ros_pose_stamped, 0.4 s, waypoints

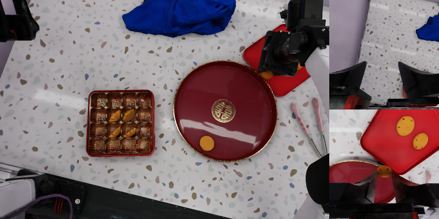R 470 -214 66, 32 -1 -95, 1 -100 2, 41. L 370 416 219, 68 15 -71, 22 -98 0, 89. Camera 145 19 735, 21 4 -98, 22 -97 1
right_pose: {position: {x: 0.4697, y: -0.2145, z: 0.0661}, orientation: {x: 0.987, y: 0.009, z: 0.160, w: 0.008}}
right_gripper: {position: 0.0412}
left_pose: {position: {x: 0.3705, y: 0.4162, z: 0.2194}, orientation: {x: -0.920, y: -0.102, z: -0.375, w: 0.039}}
left_gripper: {position: 0.0892}

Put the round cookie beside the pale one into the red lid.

right_pose: {position: {x: 0.5229, y: -0.2232, z: 0.0597}, orientation: {x: 0.980, y: 0.069, z: 0.184, w: -0.011}}
right_gripper: {position: 0.0310}
left_pose: {position: {x: 0.3706, y: 0.4160, z: 0.2193}, orientation: {x: -0.920, y: -0.102, z: -0.375, w: 0.039}}
